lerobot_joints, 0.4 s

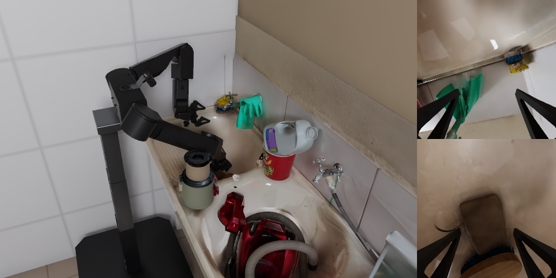R joints -54 -6 115 -31 -39 27 21, 459 48 30, 16 22 -96, 97 13 19, 94. L joints -81 -163 16 114 -13 -39 -80, 450 226 331, 94 0 -34, 10 95 29, 99. Camera -212 -1445 1393, 31 76 -56, 93 -38 0
{"right_j1.pos": -53.6, "right_j2.pos": -6.0, "right_j3.pos": 114.7, "right_j4.pos": -30.7, "right_j5.pos": -39.1, "right_j6.pos": 26.9, "right_j7.pos": 21.3, "right_grip.pos": 94, "left_j1.pos": -80.8, "left_j2.pos": -163.5, "left_j3.pos": 15.9, "left_j4.pos": 114.2, "left_j5.pos": -12.6, "left_j6.pos": -38.6, "left_j7.pos": -79.6, "left_grip.pos": 99}

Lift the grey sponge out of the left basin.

{"right_j1.pos": -50.8, "right_j2.pos": -10.4, "right_j3.pos": 114.7, "right_j4.pos": -21.2, "right_j5.pos": -37.6, "right_j6.pos": 29.2, "right_j7.pos": 16.8, "right_grip.pos": 54, "left_j1.pos": -81.2, "left_j2.pos": -163.5, "left_j3.pos": 16.0, "left_j4.pos": 114.1, "left_j5.pos": -12.6, "left_j6.pos": -38.6, "left_j7.pos": -79.9, "left_grip.pos": 99}
